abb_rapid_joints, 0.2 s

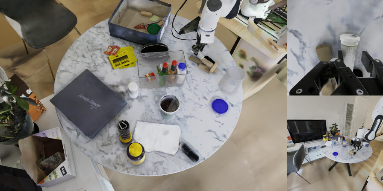R joints -29 28 14 -145 -48 173 -59, 405 -37 31, 0 1 -100, -100 2 0, 40. Camera 1200 360 1094, -30 -33 -89, -74 67 0
MoveAbsJ [-28.8,28.1,13.8,-145.5,-47.8,172.8,-58.6], vmax, fine, tool0;
g_MoveTo 39.6;

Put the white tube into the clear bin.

MoveAbsJ [-26.3,30.1,11.7,-143.9,-48.5,173.6,-56.0], vmax, fine, tool0;
g_MoveTo 39.2;
